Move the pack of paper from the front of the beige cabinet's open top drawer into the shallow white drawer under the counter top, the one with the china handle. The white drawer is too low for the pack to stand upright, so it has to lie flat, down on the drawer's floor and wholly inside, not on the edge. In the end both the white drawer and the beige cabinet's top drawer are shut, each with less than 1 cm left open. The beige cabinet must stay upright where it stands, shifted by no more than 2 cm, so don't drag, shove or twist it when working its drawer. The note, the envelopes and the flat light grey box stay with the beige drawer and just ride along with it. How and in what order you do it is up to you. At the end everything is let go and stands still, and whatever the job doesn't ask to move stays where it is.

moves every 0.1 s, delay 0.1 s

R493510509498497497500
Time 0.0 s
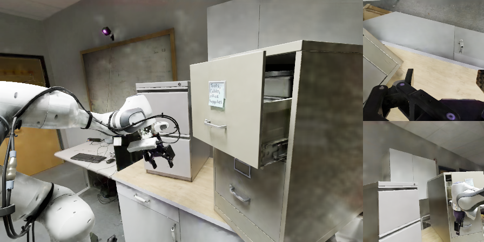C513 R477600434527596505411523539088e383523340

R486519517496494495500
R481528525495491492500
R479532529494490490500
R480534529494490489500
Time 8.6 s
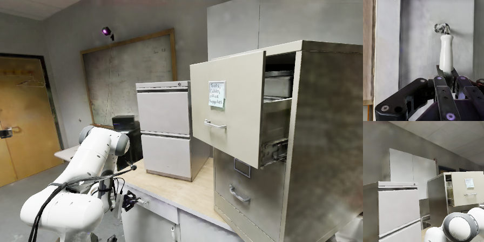C513 R419695510577534554481593469013e409564443

R462501440
R462501439
R470501451
R470501452
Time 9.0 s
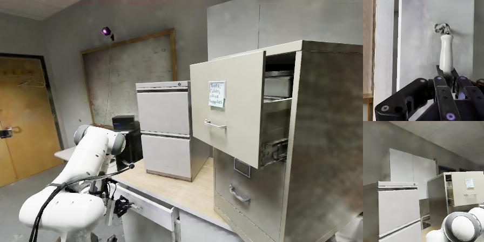C513 R411695498577534554481593469013e404563443

R470501451
R467501447
R472501455
R471501453
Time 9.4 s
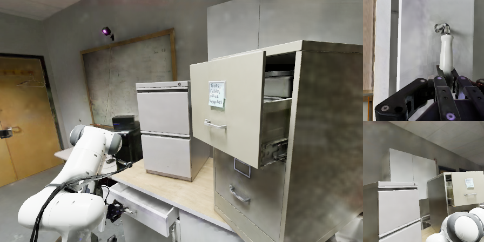C513 R406695490577534554481593468013e400563443

R470501451
R467501448
R473501456
R471501454
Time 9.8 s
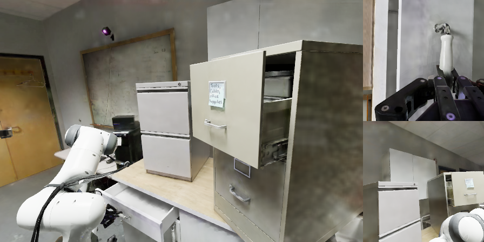C513 R399695480577535554480593468013e396563442

R470501453
R468500449
R467500448
R469500450
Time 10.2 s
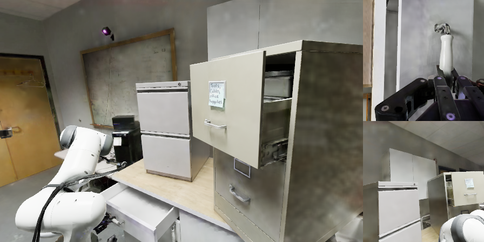C513 R392695470577535554480592468013e390564442

R472500455
R477500463
R481500469
R484500473
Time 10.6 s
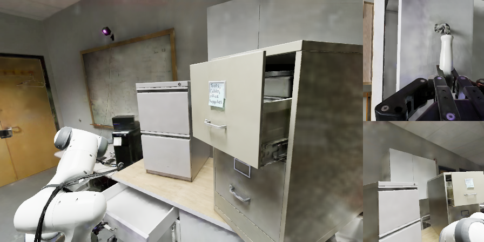C513 R385695460577535554480592467013e384565441

R486500476
R487500477
R487500478
R487500478
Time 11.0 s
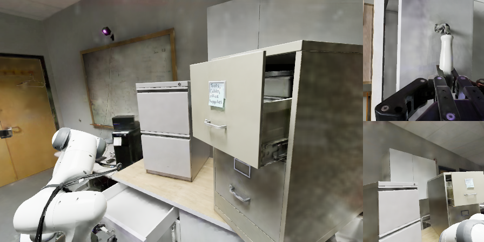C513 R384695457577535554480592467013e382566441

R487500478
R488500479
R489500482
R491500484
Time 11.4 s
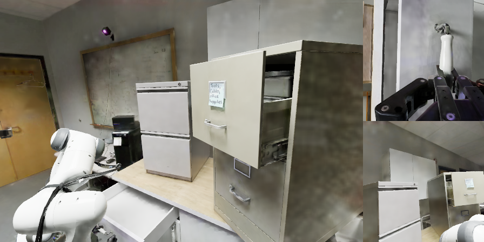C513 R382695455577536554480592467013e381567441

R492500486
R493500487
R493500487
R493500487
R493500487
R493500487
R493500487501501501527
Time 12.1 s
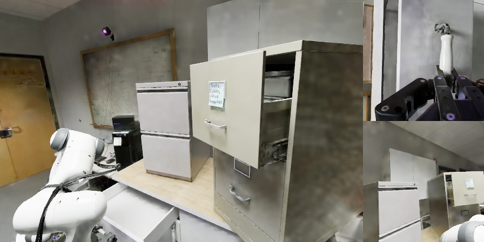C513 R382695454576536554480592467013e381567441

R493500487501501501527
R493500487501501501526
R497498490502502500518
R502497493502502499509
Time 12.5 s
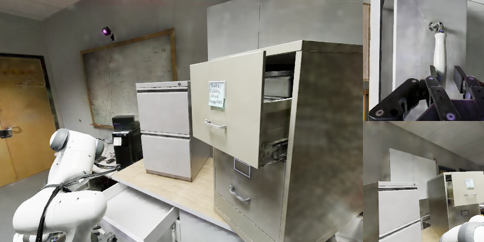C513 R379697452575538554478592466039e380567441

R504495497502502498500
R504495500
R503496501
R502497501
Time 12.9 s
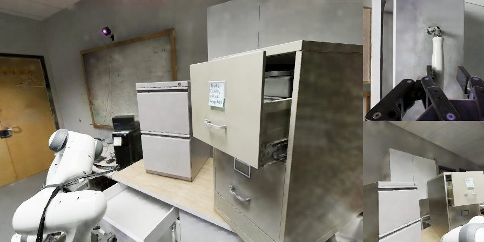C513 R379696451576536553479592468040e379568441

hold
hold
hold
R495487498500500498500
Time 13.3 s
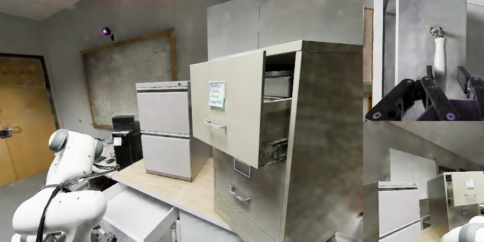C513 R380695451577535553479593468040e379568440

R490474496500501497500
R494457498501503493500
R500443503502504490500
R512431509502506487500
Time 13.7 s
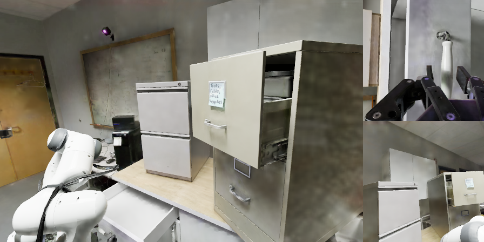C513 R379689449580531551482594470040e378566439

R521424513503508485500
R527421514503509483500
R530420514503510483500
R531420513503510483500
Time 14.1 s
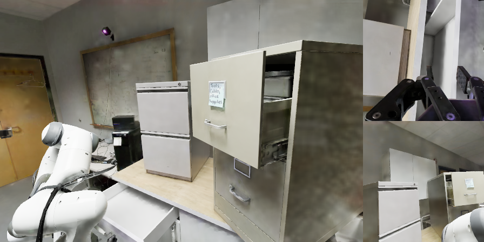C513 R384669450589515543496597476040e378557435

R533421512503510483500
R535422512504511483500
R537422511504511483500
R539423510503511484500
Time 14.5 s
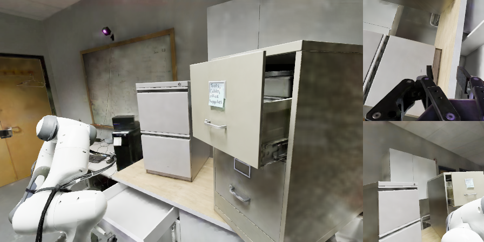C513 R393644453594493532514597481040e380547428

R539423509503512484500
R540423507503512486500
R541424505503512488500
R543425502502511490500
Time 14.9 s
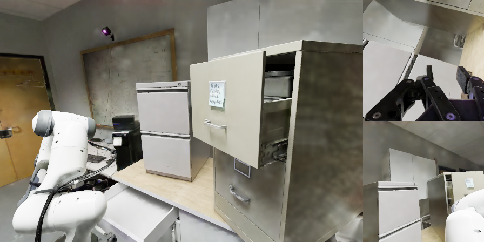C513 R401625456595477521527595483040e383539423

R544425499501511491500
R546426497500510494500
R547426495500510495500
R549426494500509497500
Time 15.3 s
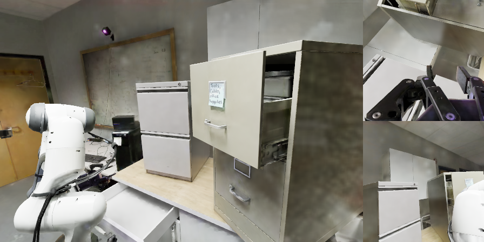C513 R411605455594468508533592481040e388530412

R550426494499508498500
R552429494499507501500
R554431493498506503500
R556432490497505506500
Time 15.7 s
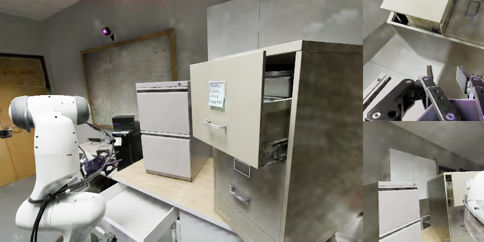C513 R422586453594466496532592478040e392520394

R556433487497505507500
R557433484497504509500
R557434482496504511500
R558436480495503512500
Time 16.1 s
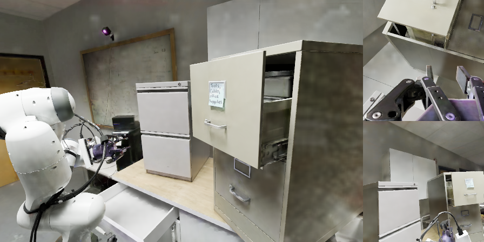C513 R436568449596474487522594474040e394516370

R559437478495503513500
R559439476495502514500
R558441475495502514500
R556442475495501514500
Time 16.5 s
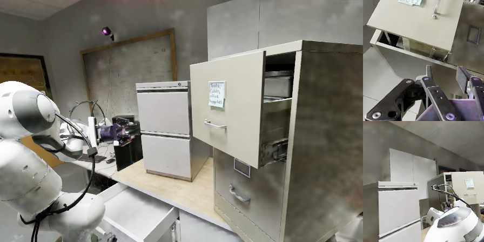C513 R452551443597489481506596471040e395518347

R555441475496500514500
R554440476496499515500
R554440475497499515500
R553440474497498514500
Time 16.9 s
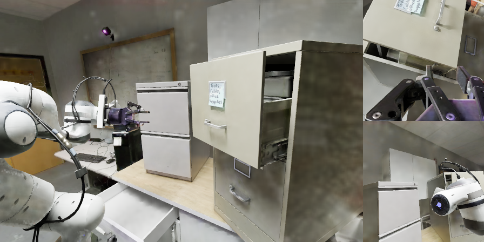C513 R469534433597508477485594470040e396524331

R553440474497497514500
R553441473497496513500
R553441472497496513500
R552442470498495514500
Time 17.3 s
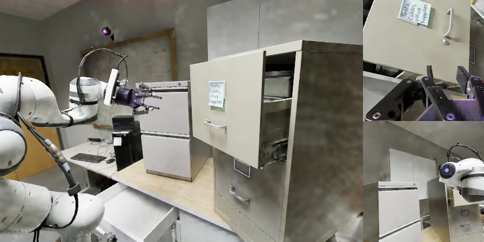C513 R481520425595522478472591470040e398527325

R551444469499495515500
R550445468500494516505
R549445468500494516505
R549445467501493516506
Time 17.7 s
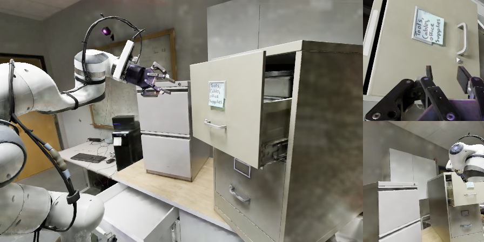C513 R495505413590538481458586470043e401528323

R550445468501492516500
R550444469501492516500
R551442470501492515500
R551441470502492515500
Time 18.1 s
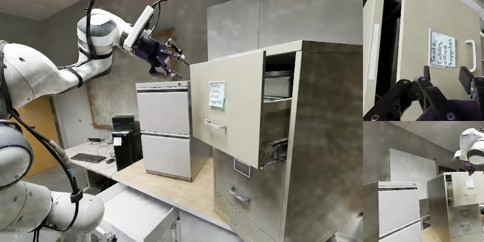C513 R508492400583555489445578470047e405527326

R551440469501493515500
R537454479500496510500
R522466490498498505500
R509477499497500501500
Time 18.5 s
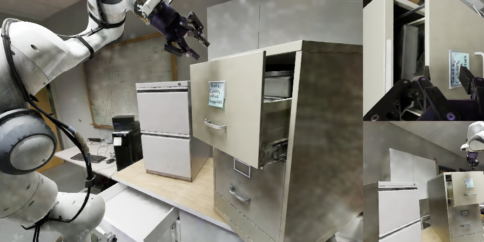C513 R521479391574567498436570469047e412522336

R504485500496501500500
R505489497496501500500
R506492494497501499500
R506494494
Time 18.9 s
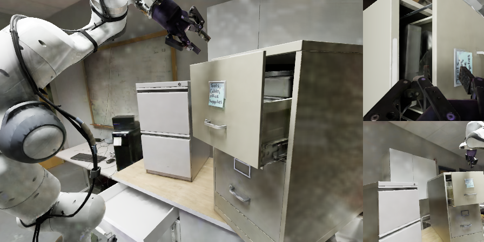C513 R522476393574567496435569468047e413520341

R504497495
R502498496
R501500498
hold
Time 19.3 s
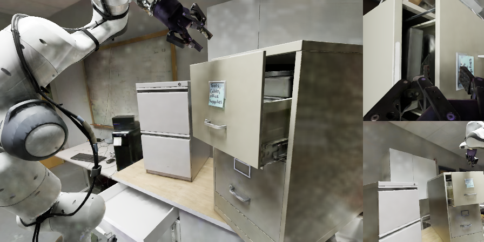C513 R522475391574567496435569467047e413519342

hold
hold
hold
hold
hold
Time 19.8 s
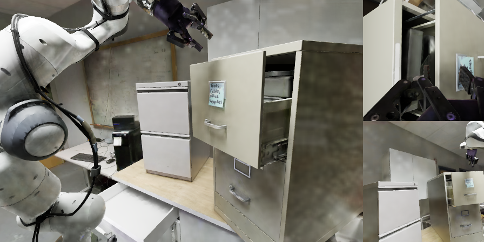C513 R523476391574567495435569468047e413519343

R507511505497499505500
R514521509495499511500
R519529511493500514500
R521528512492501515500
R517523513493501513500
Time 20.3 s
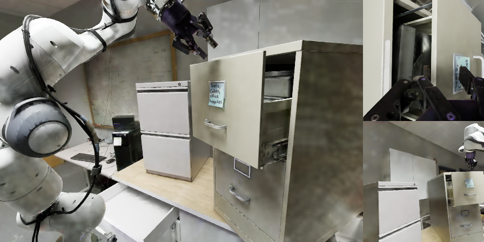C513 R527483392567574493429561464047e415518347

R513519512493501512500
R510516510495501509500
R508514509496501508500
R503507506497501505500
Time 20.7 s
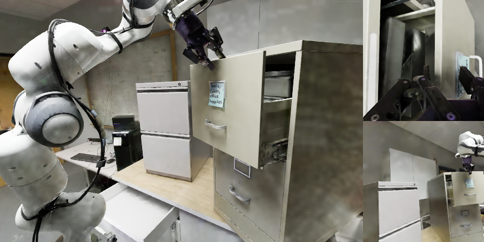C513 R533492396558580488423550461047e419517357

R499502503498501503500
R496497502500500502460
R494497501501500502460
R495497500501499502460
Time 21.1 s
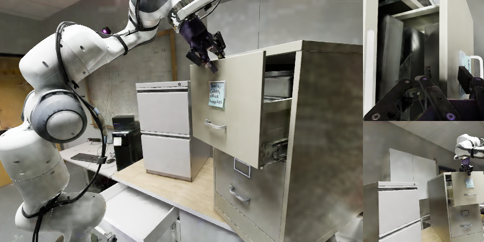C513 R535493397556581485421548461035e420517361

R495498501501499502466
R498497502501499501474
R498497502501500500474
R498497502501500500474
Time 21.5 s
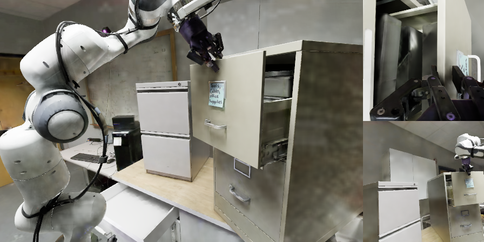C513 R534493396555582486421546460026e420517361

R498497502
R498497502
R498497502
R498497502
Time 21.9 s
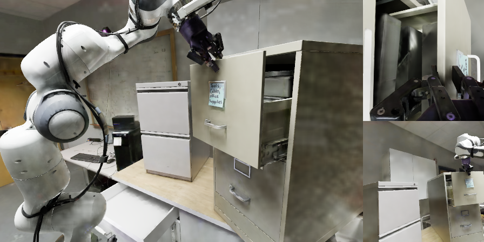C513 R534493396555582486421546460026e420517361

R488497497
R478497492
R465497485
R453497479
R456497480
R452498478
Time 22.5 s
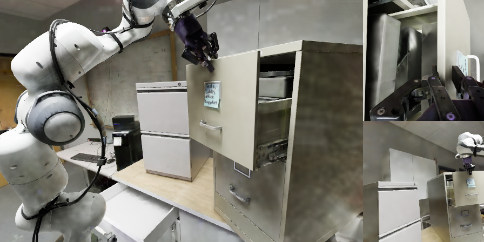C513 R527493393554583485420544460026e418517355

R451498478
R453498479501501497490
R450498477501501497490
R447498475501501496490
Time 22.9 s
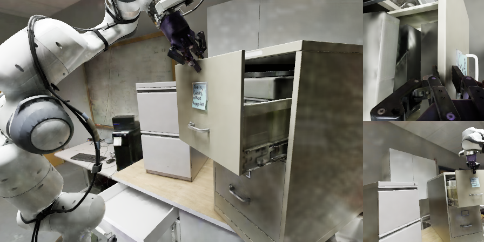C513 R517493388553584486420543459025e414518347

R449498476501501496490
R446498475500502496490
R444498474500502496490
R447498475500502495490
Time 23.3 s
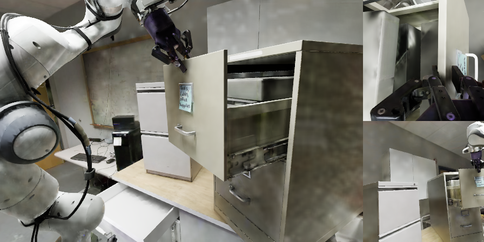C513 R506493383552584487420543459025e410520339

R445498474500502495490
R444498474500502495490
R448498476500503495490
R449498476500503494490
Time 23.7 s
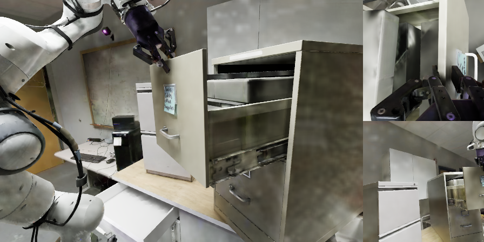C513 R493493376551585488420543458025e405523332

R452498478500503494490
R456498480500503494490
R463498483499503494490
R467498486499503494490
